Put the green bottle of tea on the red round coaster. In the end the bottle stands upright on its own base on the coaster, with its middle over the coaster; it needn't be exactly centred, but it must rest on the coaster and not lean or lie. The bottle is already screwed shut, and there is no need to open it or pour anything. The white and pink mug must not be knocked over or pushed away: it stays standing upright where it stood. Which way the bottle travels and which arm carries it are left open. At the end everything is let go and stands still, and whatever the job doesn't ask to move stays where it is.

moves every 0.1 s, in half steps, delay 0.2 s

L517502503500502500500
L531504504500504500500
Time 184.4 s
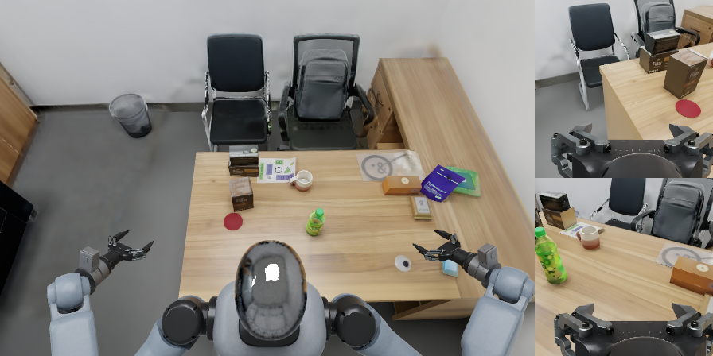C558 R643762352460558571587501549103e622737228 L391761353532557576592499462104e397731212

L573510509502512498500e493464495
L605512513502516498500e487454498
L629520510500522498500
L637516513502522498500
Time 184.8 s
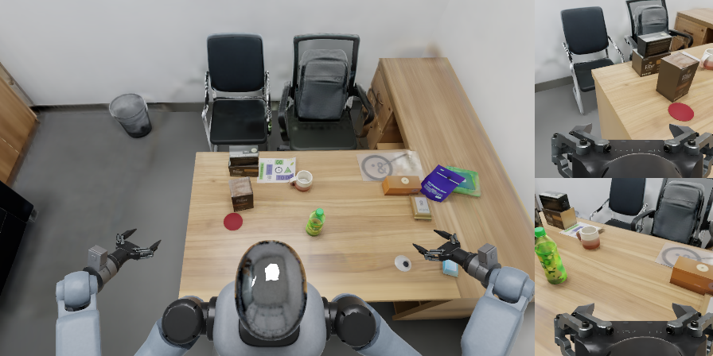C558 R643762352460558571587501549103e622737228 L400762355535556575591499458104e396728211

L638514515504522497500e466474525
L640512514504524497500e454464536
L637518511500522498500
L637514511502522498500
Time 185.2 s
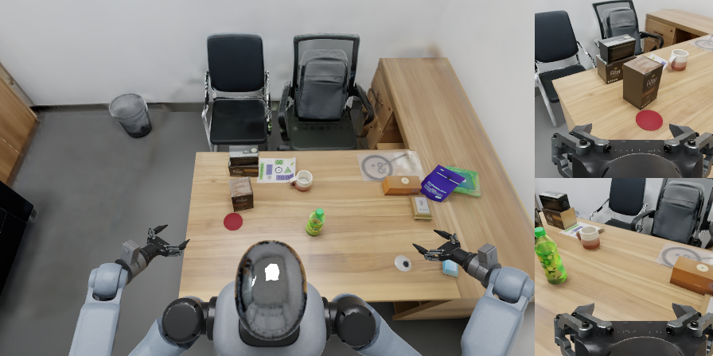C558 R643762352460558571587501549103e622737228 L426765359547554570583499445104e390724216

L639512510501522496500
L637510511501522496500e426478607
L637512509504522497500e425470632
L636516507502522498500
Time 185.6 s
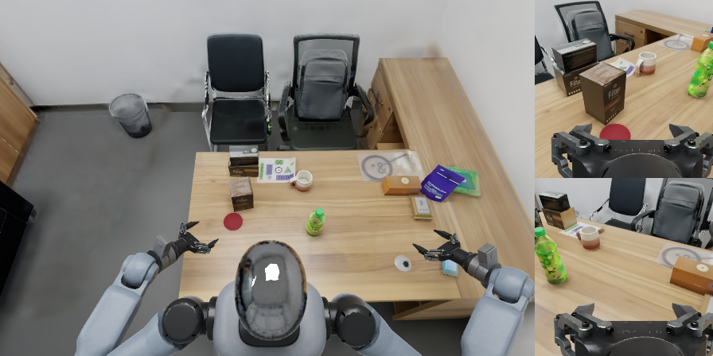C558 R643762352460558571587501549103e622737228 L453768362557553563575498434104e378721232

L634516507502522498500
L631514510502524498500
L631518510500522498500
L624520516502520500500
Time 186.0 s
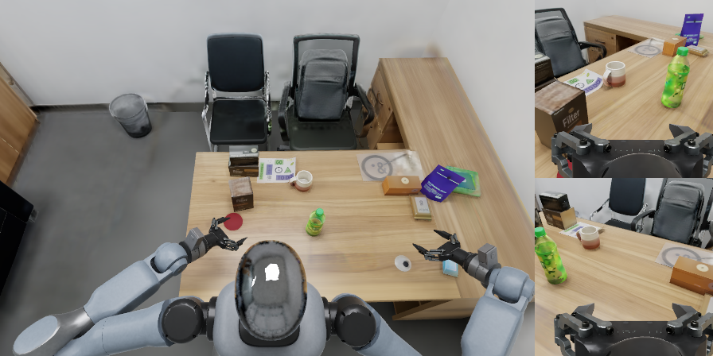C558 R643762352460558571587501549103e622737228 L482771365567550554564499423104e365714266

L625524513502522500500
L624524518502520500500
L623524522502520498500
L623526522502520498500
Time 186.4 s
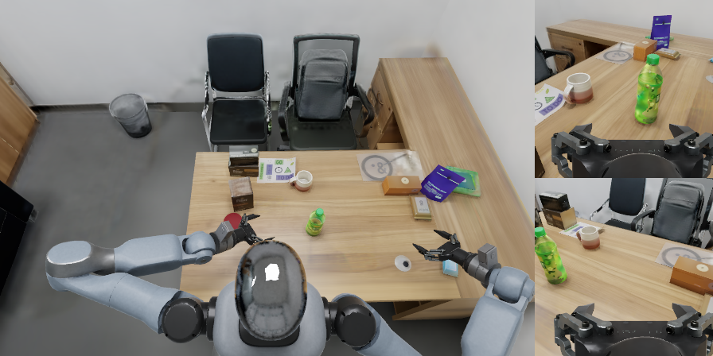C558 R643762352460558571587501549103e622737228 L509775368575549544551499414104e371704311

L601528526504516499500
L587526525504512499500
L555522521502508500500
L534514516
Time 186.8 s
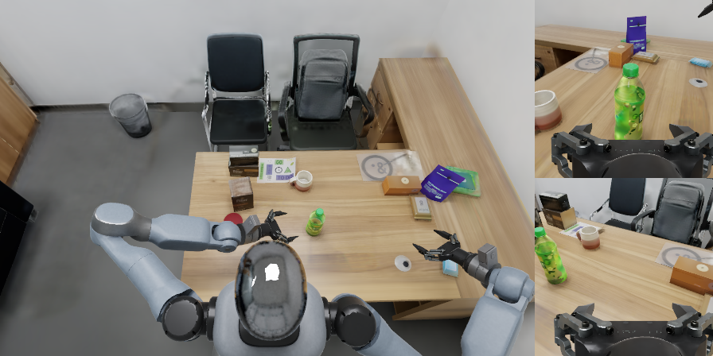C558 R643762352460558571587501549103e622737228 L533780371582547534538500408104e389705339

L513508512
L505500503
hold
hold
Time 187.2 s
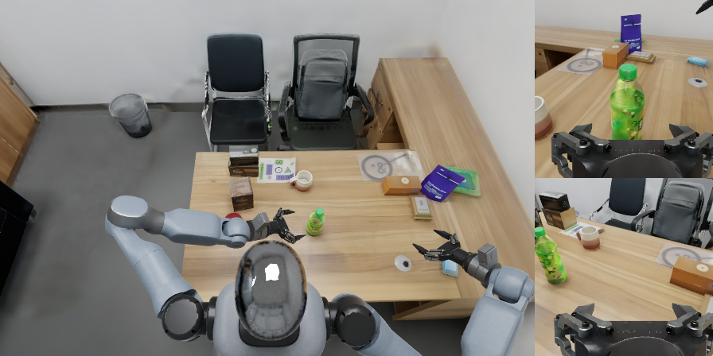C558 R643762352460558571587501549103e622737228 L539782373583547532536500407104e396707345

L509504506
L518510511
L538522517500502498500
L552530524
L557536527
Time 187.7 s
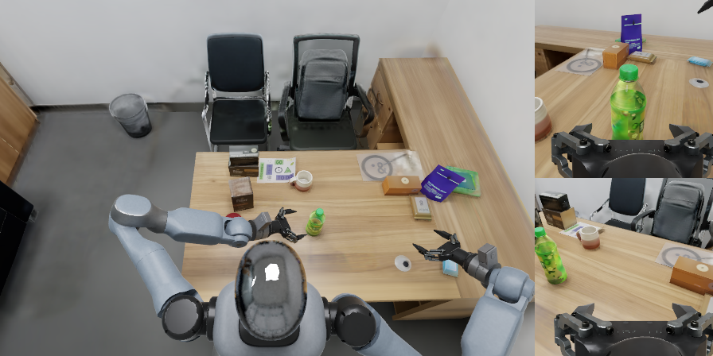C558 R643762352460558571587501549103e622737228 L542784375583547531535500406104e399709347

L557534529
L548530525
L541524522
L528518517
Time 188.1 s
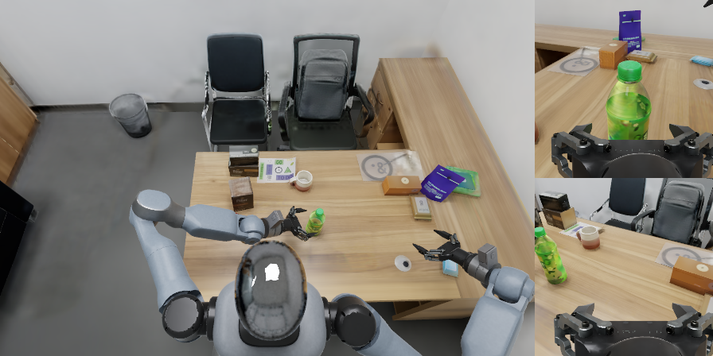C558 R643762352460558571587501549103e622737228 L554790379583546530534500406104e410714354

L518510511e529492512
L507506507e518486509
hold
L496502503
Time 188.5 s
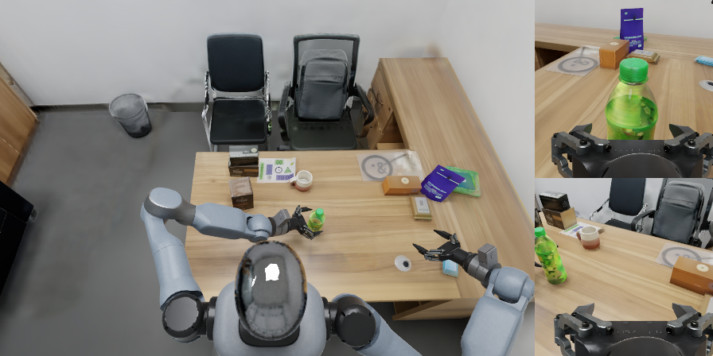C558 R643762352460558571587501549103e622737228 L559793381583546531535499406104e416716357

hold
hold
L500500500498500500460
L500500500498500500460
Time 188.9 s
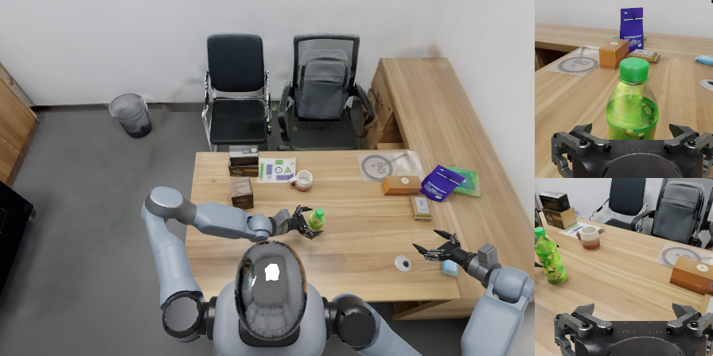C558 R643762352460558571587501549103e622737228 L559793382583546531535500406104e417715358

L500500502500500500460
L500500500500500500466
L500500500500500500478
L500500500500500500480
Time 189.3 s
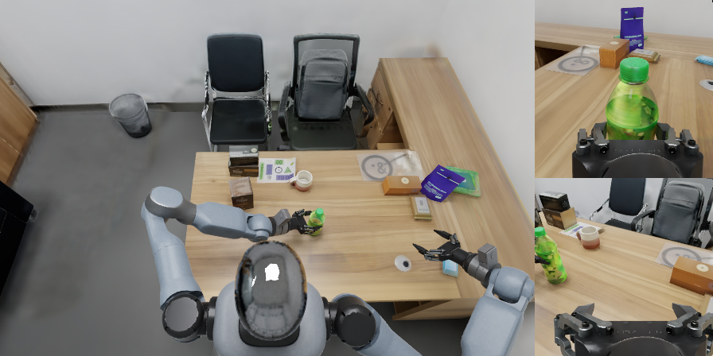C558 R643762352460558571587501549103e622737228 L559793382583546531535499406062e417715358

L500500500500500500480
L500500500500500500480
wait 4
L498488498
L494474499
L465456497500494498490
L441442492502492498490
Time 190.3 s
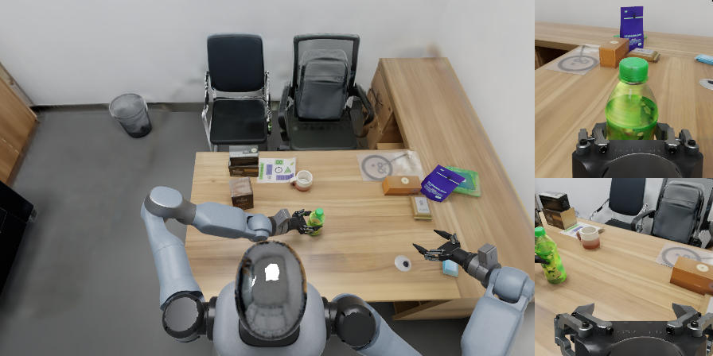C558 R643762352460558571587501549103e622737228 L558793382583547531535499406062e415714357

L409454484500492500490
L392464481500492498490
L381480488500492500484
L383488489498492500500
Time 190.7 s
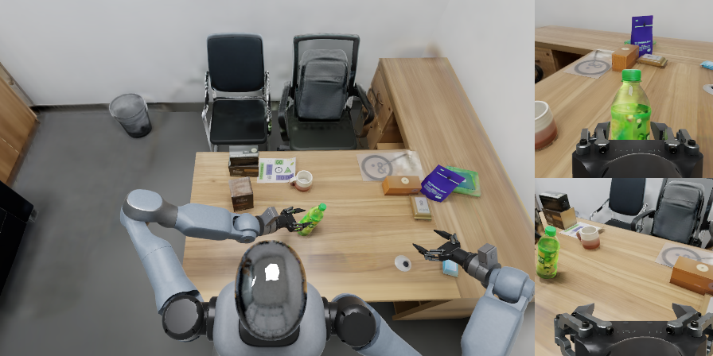C558 R643762352460558571587501549103e622737228 L543783381581546536541500409051e402708349

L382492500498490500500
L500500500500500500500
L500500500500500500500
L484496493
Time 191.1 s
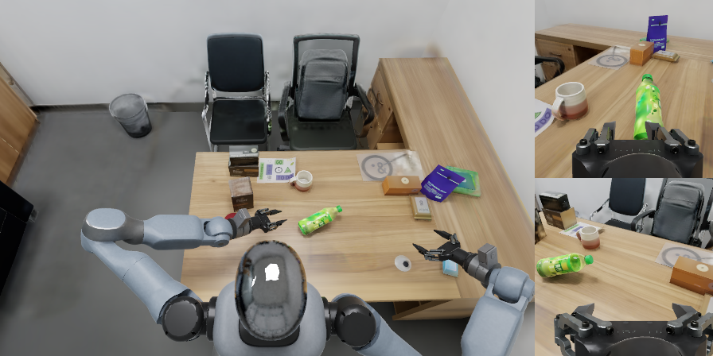C558 R643762352460558571587501549103e622737228 L522782381578547541547500412042e383704333

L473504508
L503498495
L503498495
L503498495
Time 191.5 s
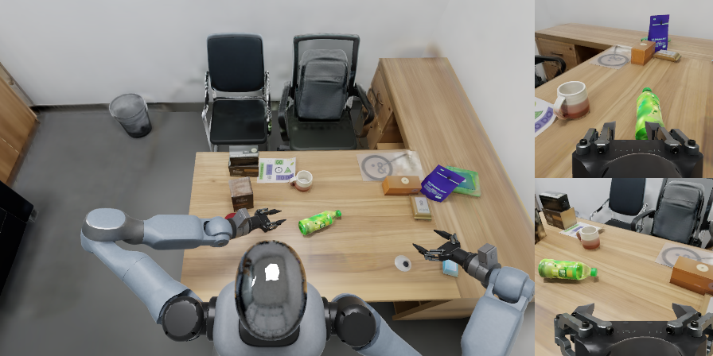C558 R643762352460558571587501549103e622737228 L520782381578547541547500412042e383704333

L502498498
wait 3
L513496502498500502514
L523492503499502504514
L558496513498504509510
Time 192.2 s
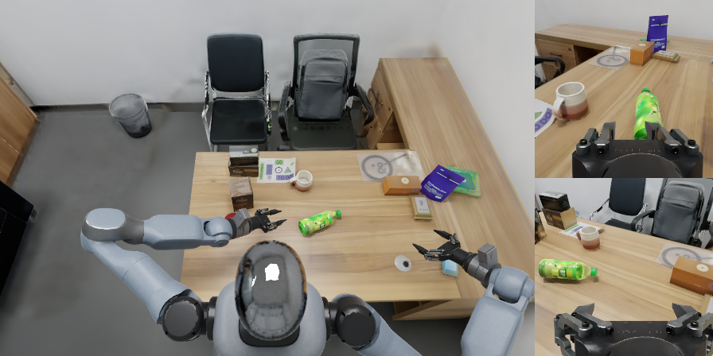C558 R643762352460558571587501549103e622737228 L521781381578547541546499411043e385704334

L584510522495504513500
L603516524495506515500
L602526528493504518500
L602530530493504518500
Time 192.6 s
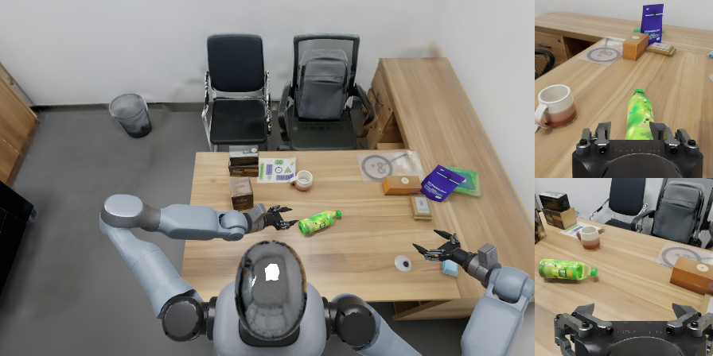C558 R643762352460558571587501549103e622737228 L535782382576555536543500410054e397702345

L603532534493504516500
L599538537493504516500e616526546
L597540537493504518500e615532536
L583540534493502514500
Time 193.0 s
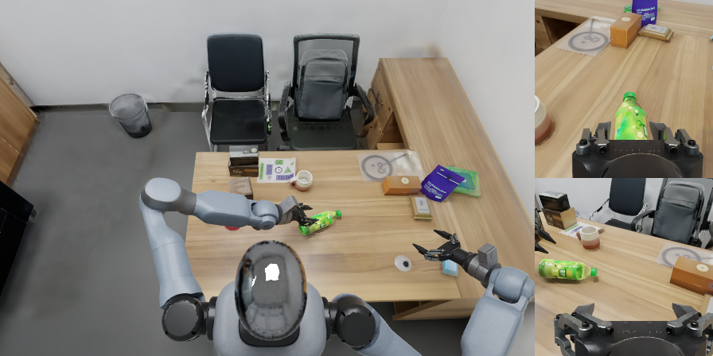C558 R643762352460558571587501549103e622737228 L557789386569566529539500408054e422702359

L570536533496502511500
L539532529498500509500
L522522518497500505500
L505514513
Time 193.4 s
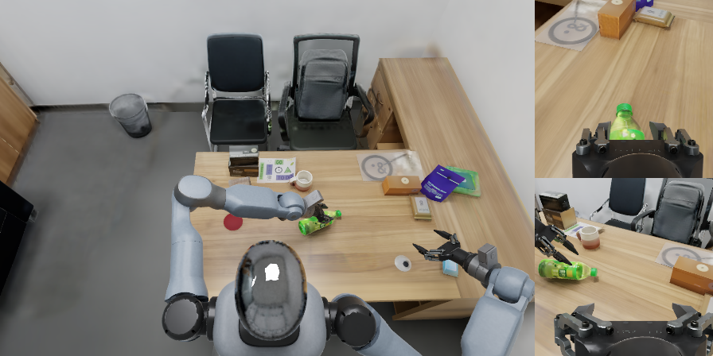C558 R643762352460558571587501549103e622737228 L573797390563574524535500406054e442706364

L501506506
L498504502
hold
hold
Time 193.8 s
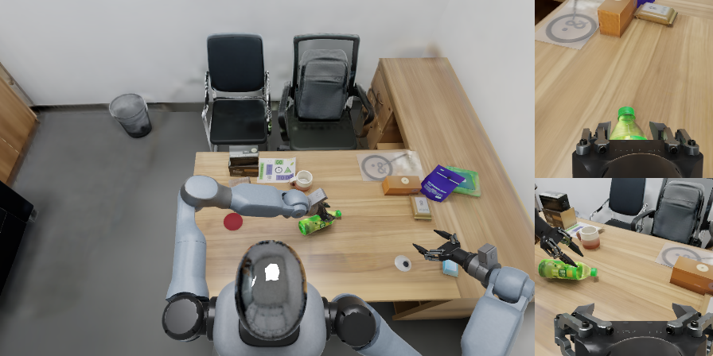C558 R643762352460558571587501549103e622737228 L575799392562575523535499406054e445707365

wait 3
L503508504
L507514507
L517528513
L528536517502498500500
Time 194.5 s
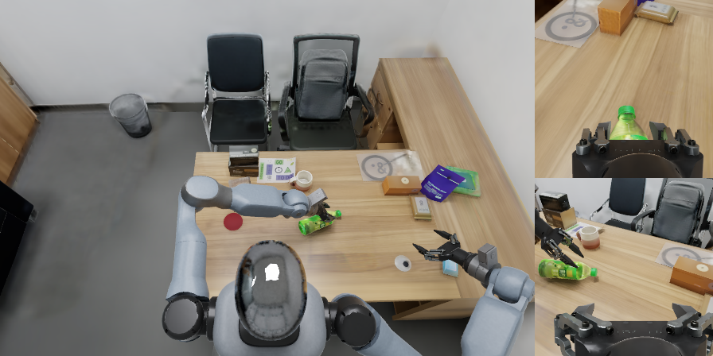C558 R643762352460558571587501549103e622737228 L575800393562575522535499406054e447708365

L530542518
L533542520
L527536521e513584491
L523530514
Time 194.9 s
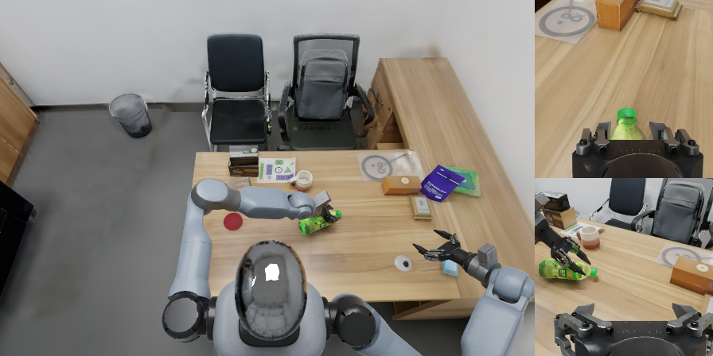C558 R643762352460558571587501549103e622737228 L581808395562575523535500407054e452715364

L518518511
L511512506
L507502505
hold
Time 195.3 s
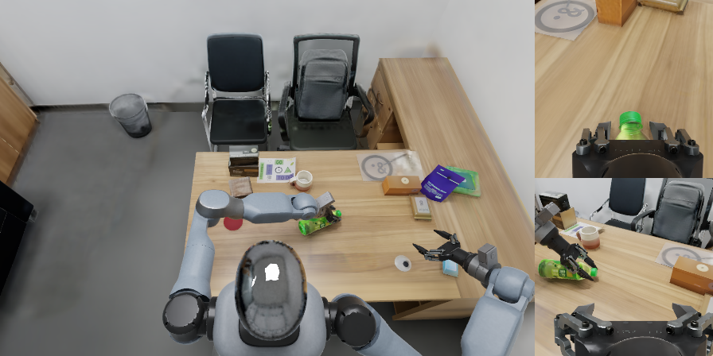C558 R643762352460558571587501549103e622737228 L585814397561575523536500407054e454730362

L502496502
L500498502
hold
L500498502502500500495
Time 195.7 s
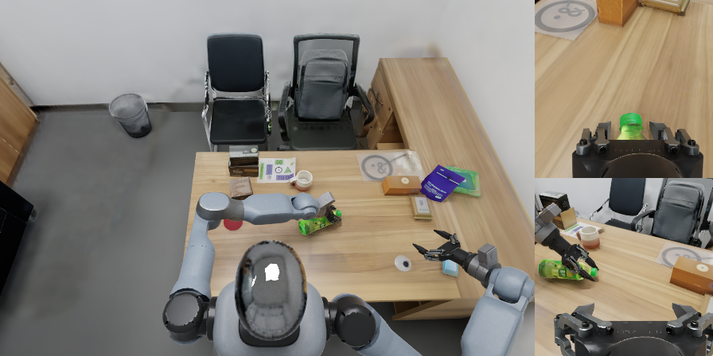C558 R643762352460558571587501549103e622737228 L586814397562575523536499407054e454733362

L500498502502500500495
L500500500500500500492
L500500500500500500492
L500500500500500500492
L500500500500500500492
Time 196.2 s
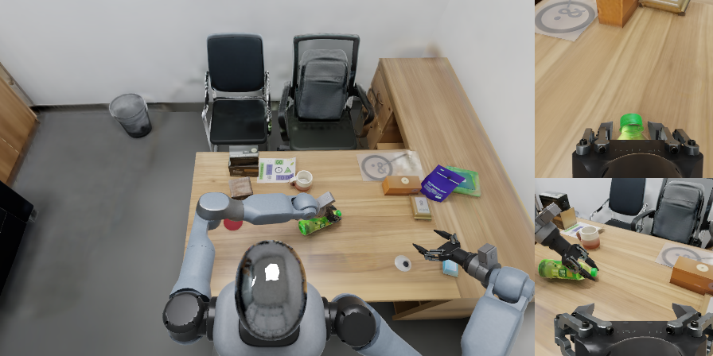C558 R643762352460558571587501549103e622737228 L586814398562575524536500407048e454733362

L500500500500500500492
L500500500500500500492
L500500500500500500492
L500502500500500500492
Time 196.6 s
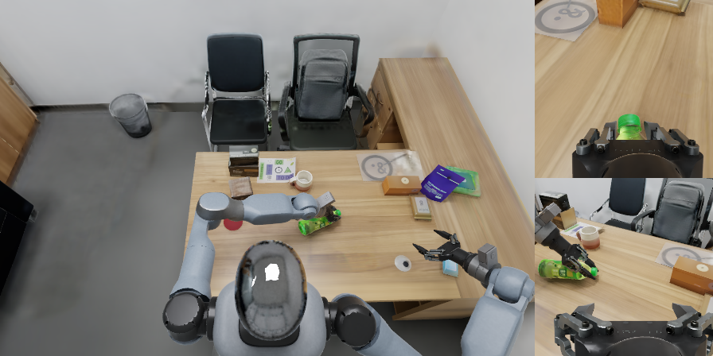C558 R643762352460558571587501549103e622737228 L586814398562575524536500407038e454733362

L498502500500500500492
L498502500500500502492
L498500500500500502492
L500500500500500500492
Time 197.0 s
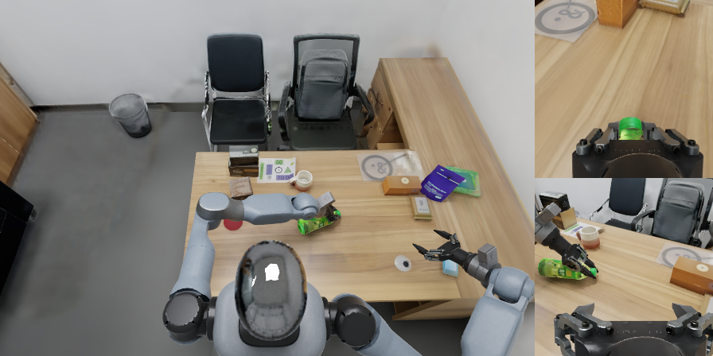C558 R643762352460558571587501549103e622737228 L586814398562575524536500407031e454733362

L500500500500500500495
L500500500500500500495
L500500500500500500506
hold
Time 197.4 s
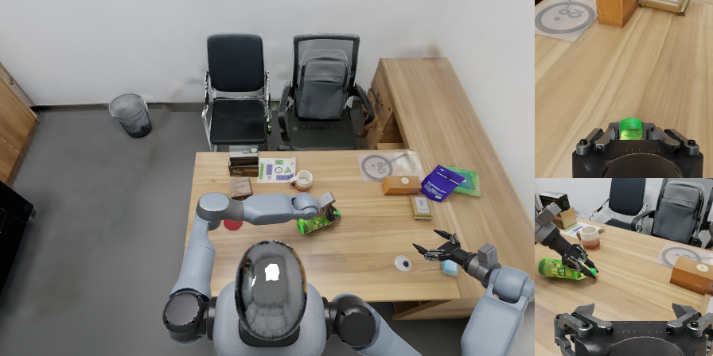C558 R643762352460558571587501549103e622737228 L586814398561575524536500407030e454734361

hold
hold
L498492498
L496482499
L489456496e486446513
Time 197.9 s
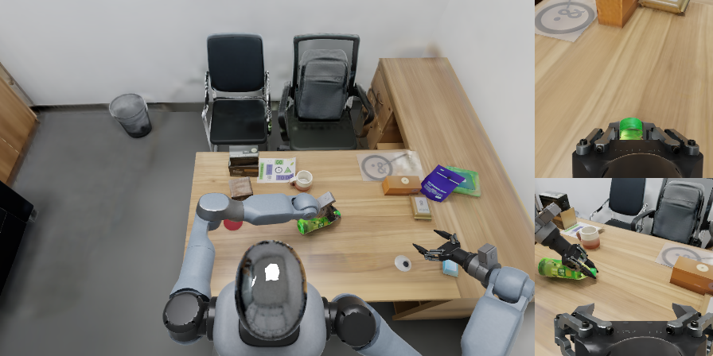C558 R643762352460558571587501549103e622737228 L586814397561575524536500407030e453733362

L487430495e481424516
L481420496
L475430489
L470434484e464430505
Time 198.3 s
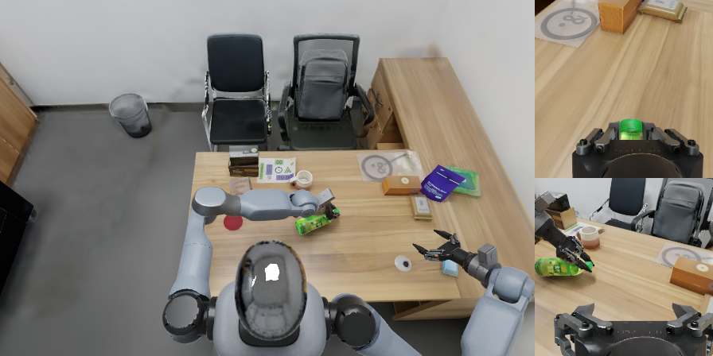C558 R643762352460558571587501549103e622737228 L583805397561576524536500407030e450724363

L470432482501500496500e464416505
L464434483
L459442478
L456448474e455436491
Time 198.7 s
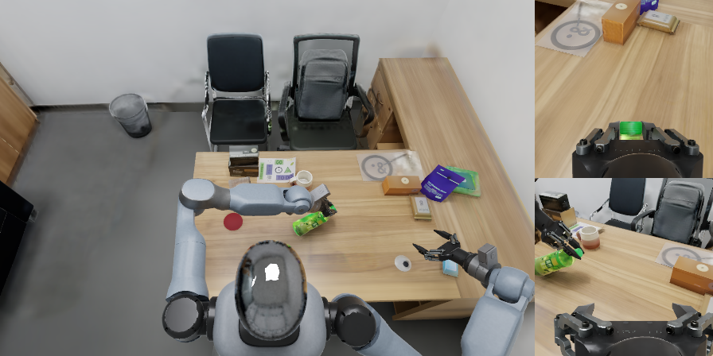C558 R643762352460558571587501549103e622737228 L576792394562575524537499407030e443712364

L454448473e454428487
L448454476
L448460474
L454470473e455446479
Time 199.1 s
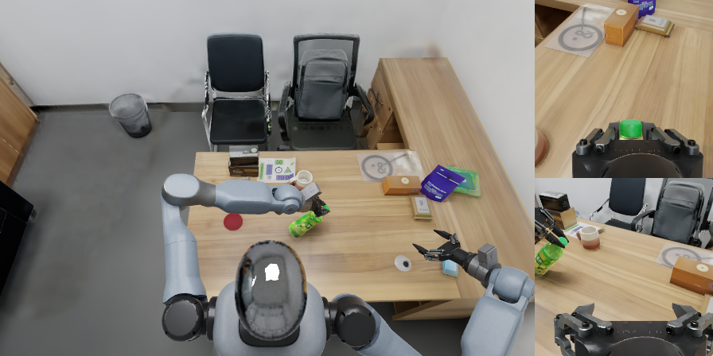C558 R643762352460558571587501549103e622737228 L566783390562575524537499407030e433701362

L460474475e465440479
L472482483
L482488491
L493494495
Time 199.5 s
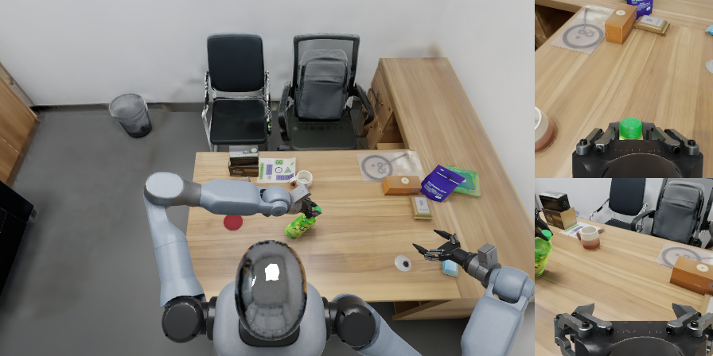C558 R643762352460558571587501549103e622737228 L556777385562575524537500407030e424692359

L498496498e501480496
Le504480497
hold
L504498497
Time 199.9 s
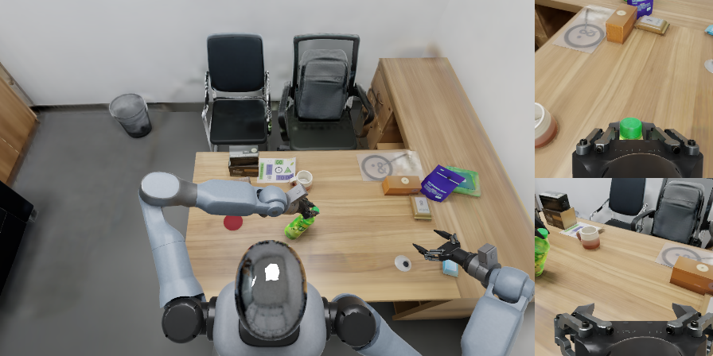C558 R643762352460558571587501549103e622737228 L554777385562575524537500407029e422690358

L504498497
L504498497
hold
hold
hold
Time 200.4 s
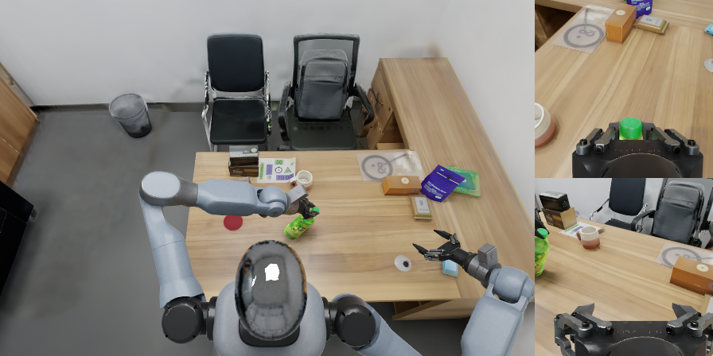C558 R643762352460558571587501549103e622737228 L554776384562575524537500407029e423689358

hold
L500498502500500498490
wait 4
L494486501502500498490
L487470498503500495490
L454444503506498489490
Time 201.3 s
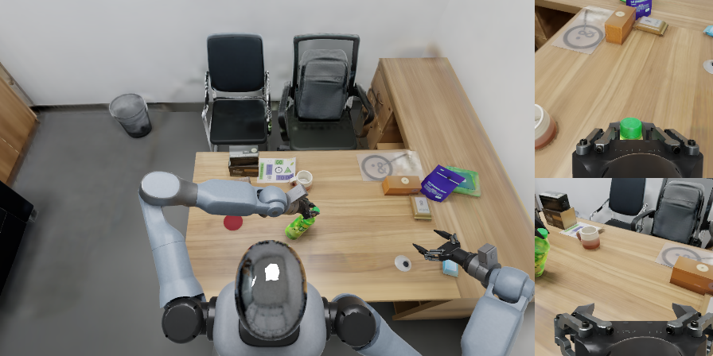C558 R643762352460558571587501549103e622737228 L554776384563574524537499407029e421689357

L422428506507496482490e395468438
L378440511510494480490e359486408
L355456507512496477490
L342478506508494478490
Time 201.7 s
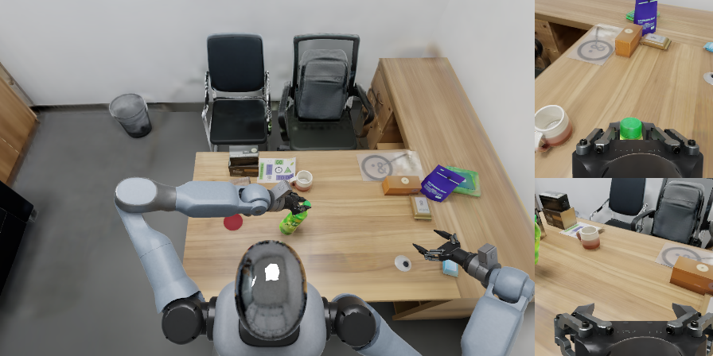C558 R643762352460558571587501549103e622737228 L541764387569566529539500408029e405687347

L346482507507494476490
L347490509507492476490
L344498514509492476490
L349508512509492476490
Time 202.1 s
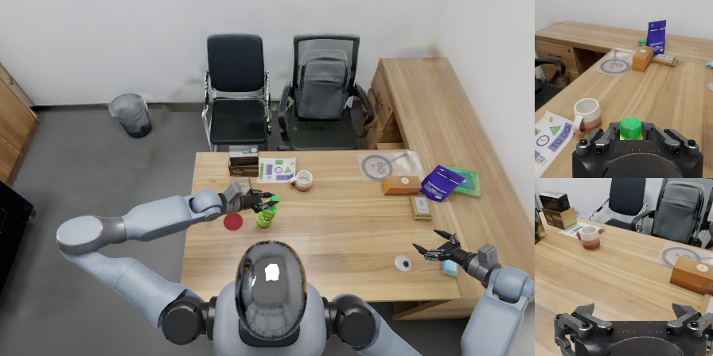C558 R643762352460558571587501549103e622737228 L509759389578551536542500409029e376695318

L345520519508490478490
L376532513507492482490
L405540513505492485490
L449538502502496489490
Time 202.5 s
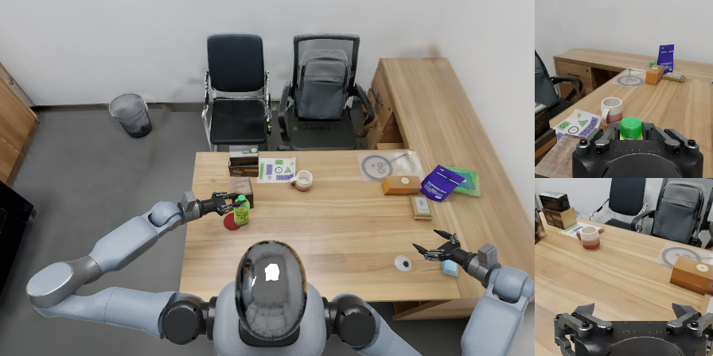C558 R643762352460558571587501549103e622737228 L478761391583534543546499411029e364706291

L472532504
L492512500
hold
hold
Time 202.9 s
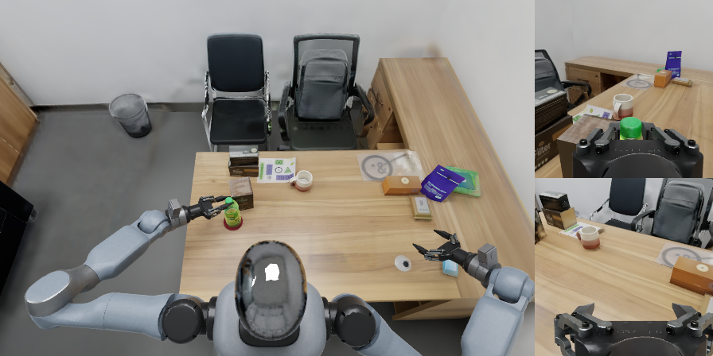C558 R643762352460558571587501549103e622737228 L468768392584529546549498413029e364708286

hold
L502502500
L502506502
L500510500
L500508500
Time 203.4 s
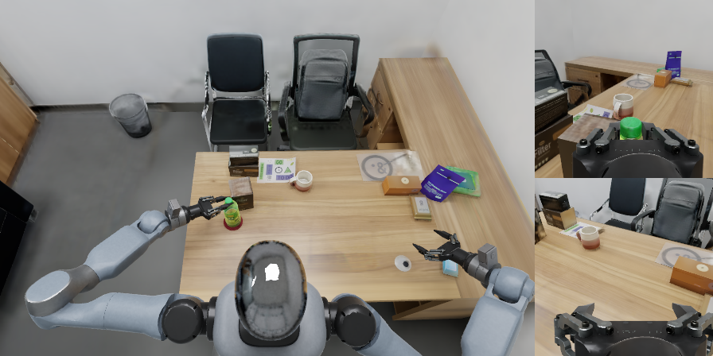C558 R643762352460558571587501549103e622737228 L468768392584528546548498413029e364708286

L500508502
L500508502
L500510500
L500508500
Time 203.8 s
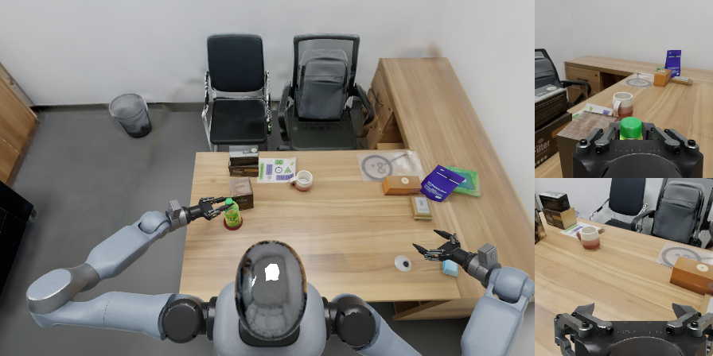C558 R643762352460558571587501549103e622737228 L468769392584528546548498412029e364708287

L500508500
L500508502
L500508500
L500500500
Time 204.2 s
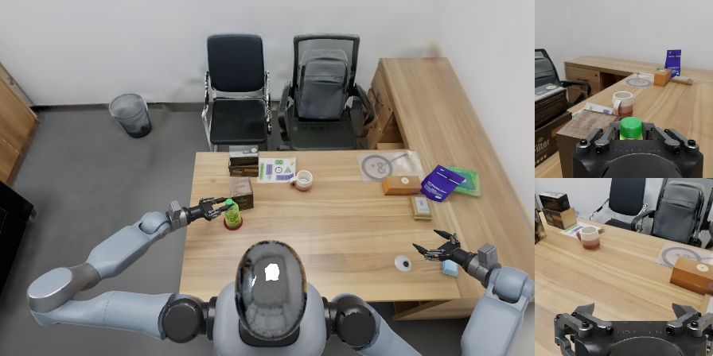C558 R643762352460558571587501549103e622737228 L468770392584528546548498412029e364708287

hold
hold
hold
hold
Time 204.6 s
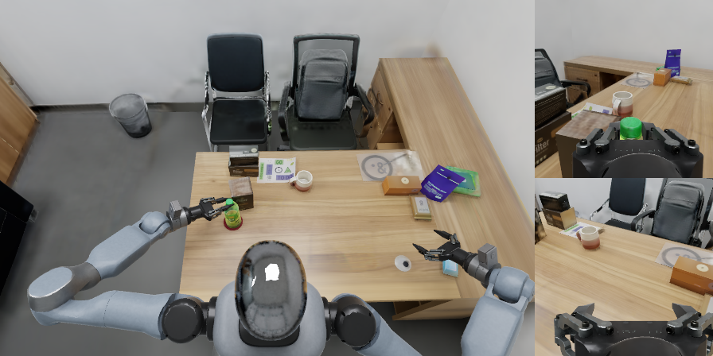C558 R643762352460558571587501549103e622737228 L469770392584528546548498412029e364708288

L500502500500500500540
L500502500500500500540
L500502500500500500540
L500500500500500500540
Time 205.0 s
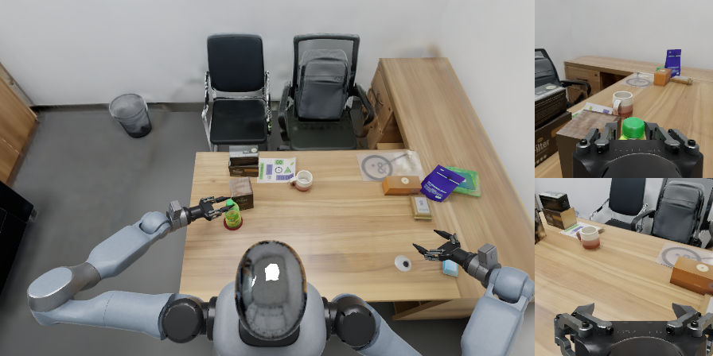C558 R643762352460558571587501549103e622737228 L469770392584528546548498412047e364708288

L500500500500500500535
L500502500500500500522
L500500500500500500509
hold
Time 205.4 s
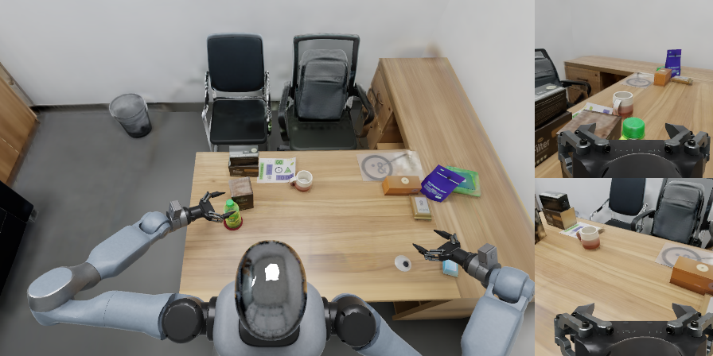C558 R643762352460558571587501549103e622737228 L469770392584528546548498412098e364708288

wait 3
L489496494
L477492486
L448478474
L429466461
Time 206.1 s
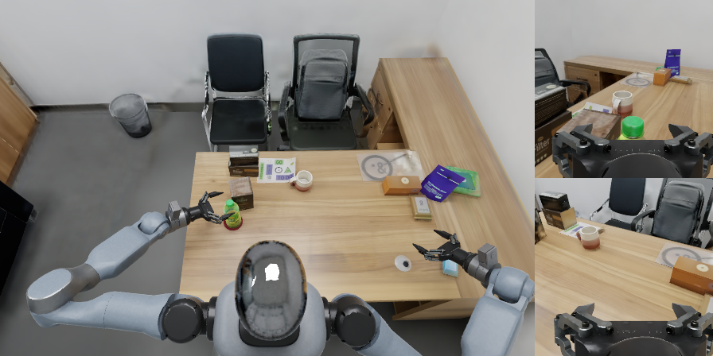C558 R643762352460558571587501549103e622737228 L467770391584528546548498412103e364709284

L419458462
L423452463
L446462476
L465474489
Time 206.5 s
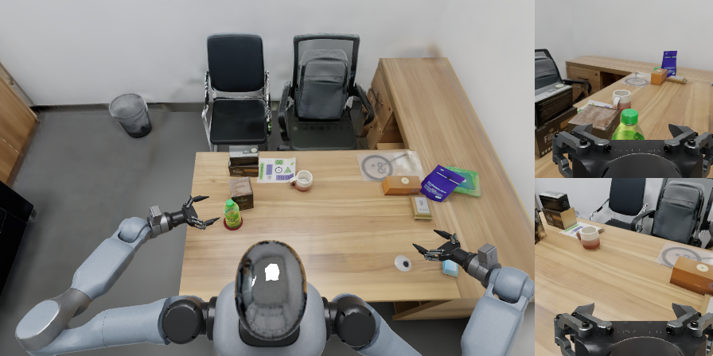C558 R643762352460558571587501549103e622737228 L453764383585529545548497412103e364714267

L484488493
L494496499
hold
hold
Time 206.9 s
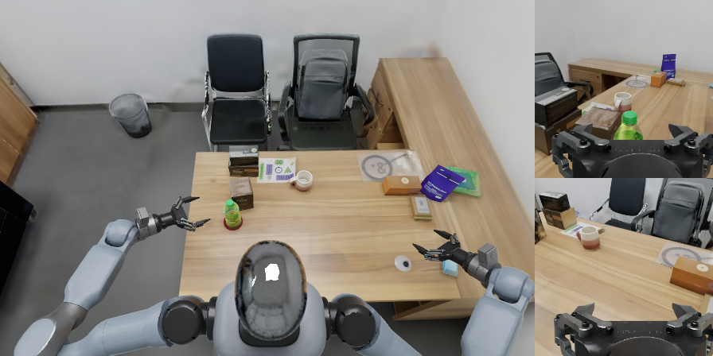C558 R643762352460558571587501549103e622737228 L447759380584528546548498412103e365717259

hold
hold
hold
hold
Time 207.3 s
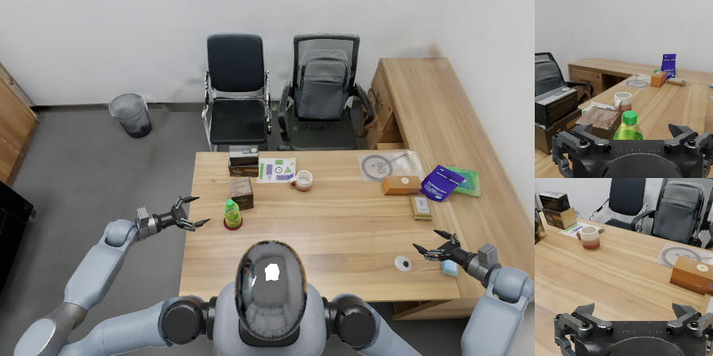C558 R643762352460558571587501549103e622737228 L446759380584528546548498413103e365717259

hold
hold
hold
hold
